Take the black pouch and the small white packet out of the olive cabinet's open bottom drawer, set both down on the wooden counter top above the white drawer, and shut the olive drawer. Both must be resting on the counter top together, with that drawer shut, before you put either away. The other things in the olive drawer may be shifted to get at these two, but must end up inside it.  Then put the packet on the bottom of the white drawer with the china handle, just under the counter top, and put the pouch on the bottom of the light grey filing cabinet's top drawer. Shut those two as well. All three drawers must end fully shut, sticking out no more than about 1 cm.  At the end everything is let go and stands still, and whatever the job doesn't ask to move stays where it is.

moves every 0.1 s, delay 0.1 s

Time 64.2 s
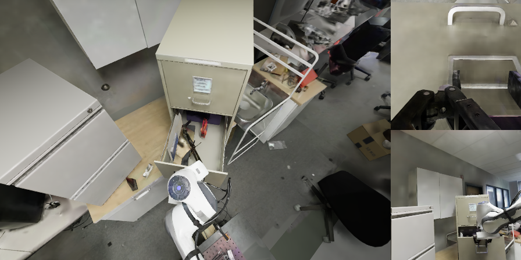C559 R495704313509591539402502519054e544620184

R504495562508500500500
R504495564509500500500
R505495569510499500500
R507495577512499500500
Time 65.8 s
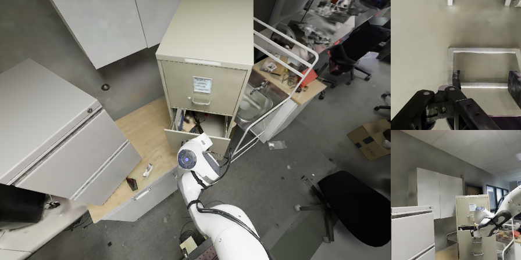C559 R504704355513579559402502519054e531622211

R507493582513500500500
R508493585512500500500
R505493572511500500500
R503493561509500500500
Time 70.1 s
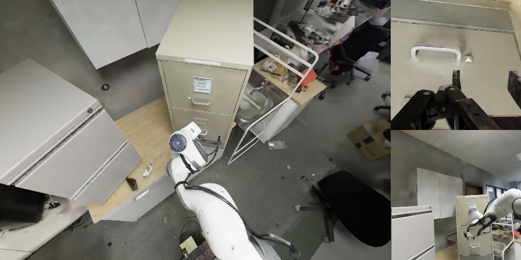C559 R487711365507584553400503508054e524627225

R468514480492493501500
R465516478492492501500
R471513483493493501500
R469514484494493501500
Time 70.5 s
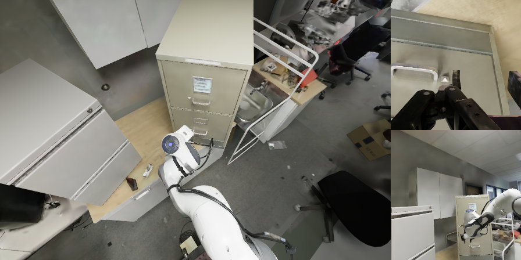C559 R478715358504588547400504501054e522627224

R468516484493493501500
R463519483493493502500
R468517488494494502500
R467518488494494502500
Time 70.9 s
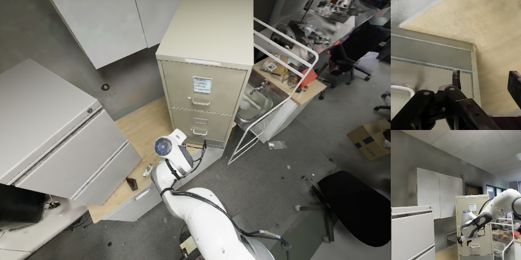C559 R467719351500591541400503494054e520627224

R466519488494493501500
R462520486493493501500
R467516491494494502500
R465516492495494502500
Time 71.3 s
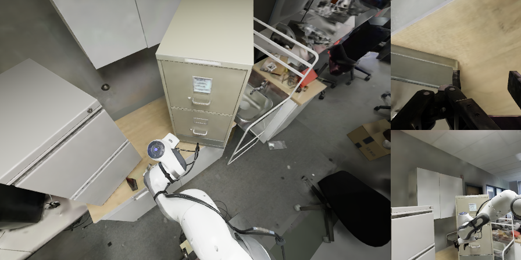C559 R459724345498593535401502489054e518628225

R463516492495494502500
R459518491494493502500
R464516494495494502500
R463517494495494502500
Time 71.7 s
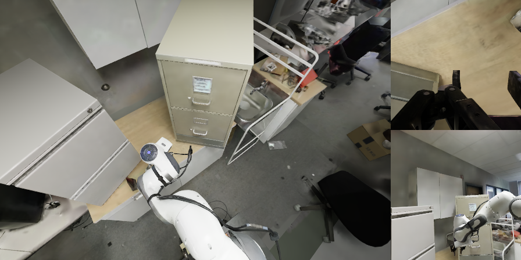C559 R448729339495595530401500483054e515630226

R461518494495495502500
R458519491495494502500
R463516495495495502500
R462517494495495502500
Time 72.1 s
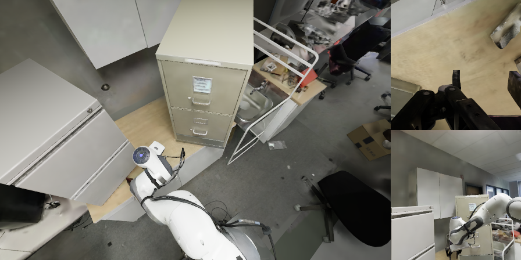C559 R440734334494596526402499479054e512631228

R461518493495495502500
R457520491495494502500
R462518494496495502500
R461519494496495502500
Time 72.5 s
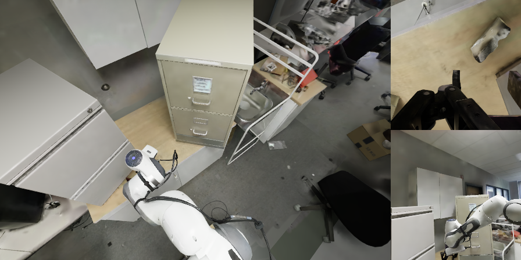C559 R430738328492597521403498474054e509634230

R460519493496495502500
R457521491496495502500
R462518494496496502500
R461520494496496501500
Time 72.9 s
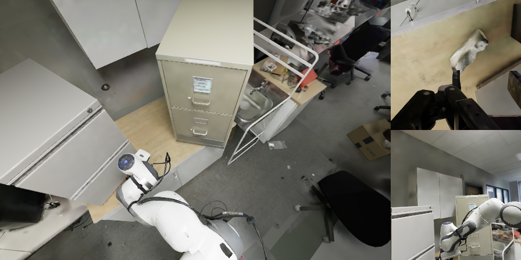C559 R420743323491598518405497469054e505637232

R459521493496497501500
R457522492496497502500
R461520494496497502500
R465520496497498502500
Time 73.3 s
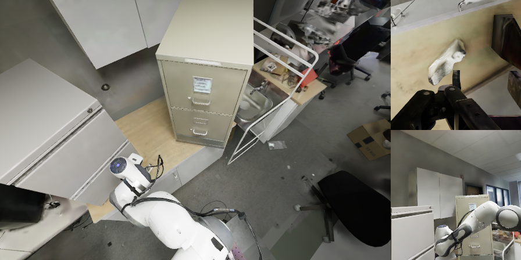C559 R410749317490599514407496464054e500641235

R469518499497499501500
R472517500
R475515501498500501500
R477513502
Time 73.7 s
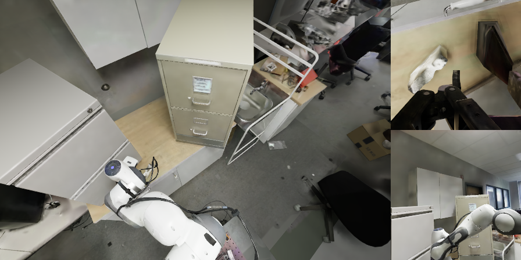C559 R405752315490599512408495462054e497644236

R480512503498501502500
R482510503
R483510503
R483510503499501501500
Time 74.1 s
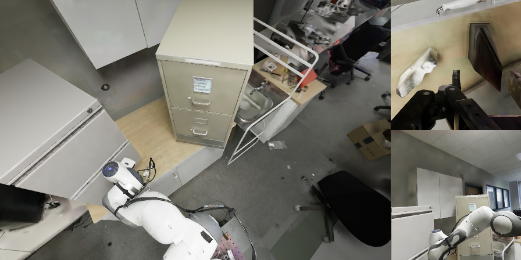C559 R402754314489599511408495461054e495646237

R483510502
R485509503
R488507505
R490506506
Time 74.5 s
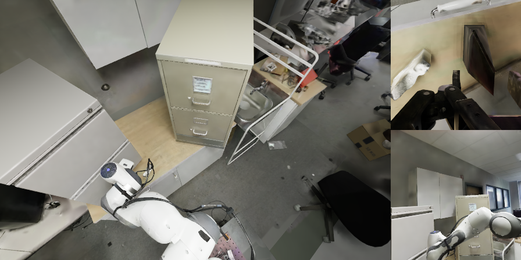C559 R399755313489599511408494461054e493648237

R492505507
R493505506
R495504504
R497502503
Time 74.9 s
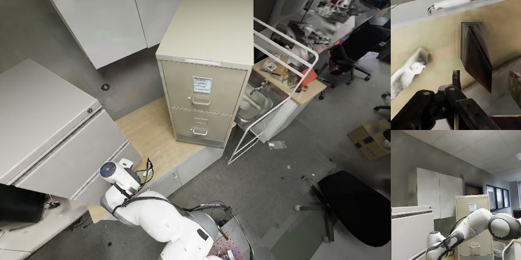C559 R398757314489599510408494462054e492649238

hold
hold
R501498499
R502499499
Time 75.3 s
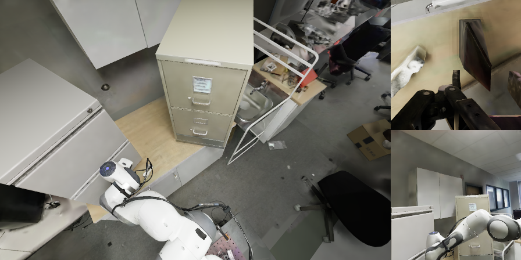C559 R397757315489599510408493462054e492650238

R502499499
R502499499
R502499499
R502499499
R502499498
R502499498
R502499498
R502499498
R502499498
R502499498
R502499498
R502500498
R502500499
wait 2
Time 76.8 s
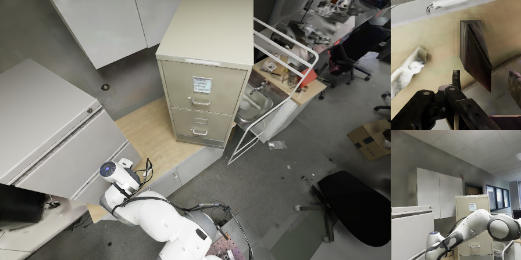C559 R397757314489599510408494462054e492650238

hold
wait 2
R498515502
R496528503
R494535504
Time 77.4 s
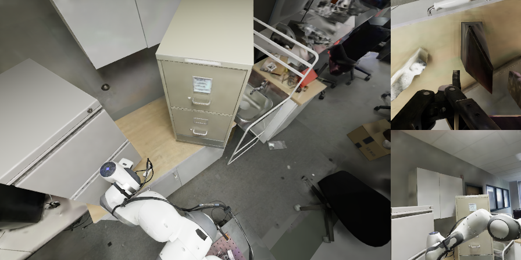C559 R398758314490599510408494462054e492651239

R491538506
R490536507
R489531507
R488525508
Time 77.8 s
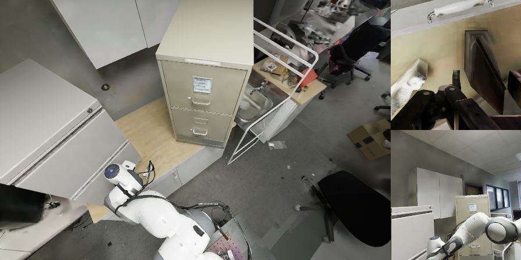C559 R399768314490599509407494463054e490654240

R488518508
R488515509
R488514510
R488514510
